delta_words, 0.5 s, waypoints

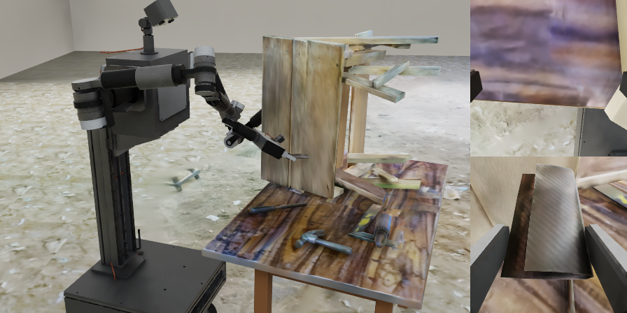R 209 658 1807, 80 53 29, 32 3 -95, 42. L 275 762 2133, 3 100 -2, -34 -1 -94, 82. Camera 866, 0 34 94, 100 0 0

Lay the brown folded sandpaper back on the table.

R left 47 down 163 away 32 tipnear 2 ccw 6 tipright 1 close 3 L right 0
